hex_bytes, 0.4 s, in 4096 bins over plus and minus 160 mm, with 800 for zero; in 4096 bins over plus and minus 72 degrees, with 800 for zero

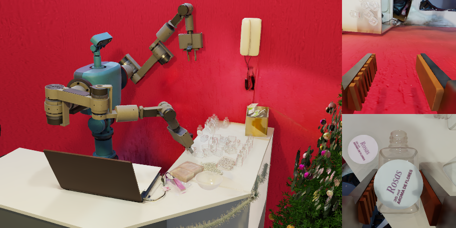R 93 804 1672, 44 86 25, 51 -1 -86, 31. L 127 434 2154, 10 100 -2, -94 10 32, 34. Camera 821, 0 34 94, 100 0 0

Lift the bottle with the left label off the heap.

8038257FE7FD802805ACB8008008008008008007FA
